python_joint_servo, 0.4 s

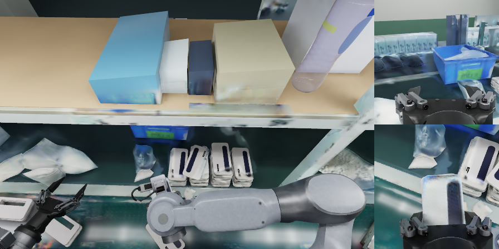R joints -148 -64 110 121 153 -14 71, 388 36 108, 35 15 -93, 39 -92 0, 81. L joints 101 -63 -73 -135 -39 35 21, 413 342 212, 93 -22 -29, -23 -97 0, 90. Camera 195 -60 869, 59 2 -81, 3 -100 0
right.servo_j([-2.575, -1.111, 1.916, 2.104, 2.662, -0.239, 1.232])
right.gripper.move(0.081)
left.servo_j([1.759, -1.101, -1.272, -2.361, -0.688, 0.602, 0.363])
left.gripper.move(0.090)

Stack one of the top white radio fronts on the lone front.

right.servo_j([-2.592, -1.040, 1.801, 2.312, 2.445, -0.393, 1.067])
right.gripper.move(0.040)
